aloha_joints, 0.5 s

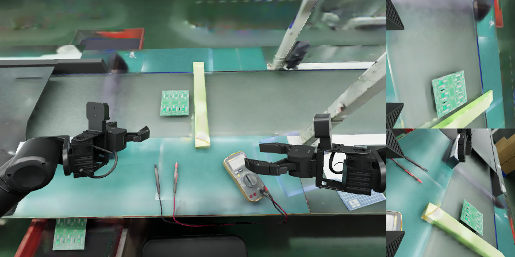R joints 1 -49 -25 -129 -110 79 -9, 368 -168 185, 36 75 -56, 60 -64 -48, 108. L joints -33 70 -31 -127 108 43 52, 502 218 138, 69 -14 -71, -19 -98 1, 107. Camera 158 4 717, 50 -1 -87, -2 -100 0
[-0.576, 1.214, -0.538, -2.225, 1.892, 0.744, 0.904, 0.99, 0.021, -0.862, -0.443, -2.256, -1.922, 1.383, -0.157, 1.00]

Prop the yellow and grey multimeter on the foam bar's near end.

[-0.587, 1.219, -0.554, -2.226, 1.892, 0.738, 0.900, 1.00, -0.655, -1.232, 0.521, -2.197, -2.565, 1.162, -1.023, 1.00]
